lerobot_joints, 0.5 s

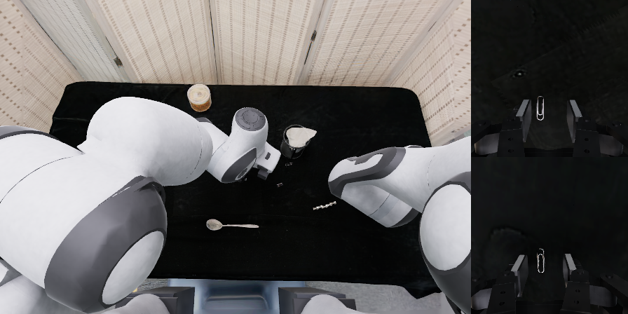R joints 4 10 -21 -160 20 169 0, 343 -389 31, 0 0 -100, -99 -15 0, 34. L joints -22 25 -10 -131 10 155 32, 438 -38 33, 0 0 -100, -89 46 0, 34. Camera 128 -13 849, 41 1 -91, 0 -100 -1
{"right_j1.pos": 4.1, "right_j2.pos": 10.3, "right_j3.pos": -21.2, "right_j4.pos": -159.9, "right_j5.pos": 20.3, "right_j6.pos": 168.9, "right_j7.pos": -0.4, "right_grip.pos": 40, "left_j1.pos": -22.0, "left_j2.pos": 24.8, "left_j3.pos": -10.4, "left_j4.pos": -131.3, "left_j5.pos": 10.4, "left_j6.pos": 154.9, "left_j7.pos": 31.6, "left_grip.pos": 40}

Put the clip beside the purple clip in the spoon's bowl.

{"right_j1.pos": 4.1, "right_j2.pos": 10.3, "right_j3.pos": -21.2, "right_j4.pos": -159.9, "right_j5.pos": 20.3, "right_j6.pos": 168.9, "right_j7.pos": -0.4, "right_grip.pos": 40, "left_j1.pos": -21.7, "left_j2.pos": 25.3, "left_j3.pos": -10.4, "left_j4.pos": -131.1, "left_j5.pos": 10.5, "left_j6.pos": 155.8, "left_j7.pos": 32.4, "left_grip.pos": 40}
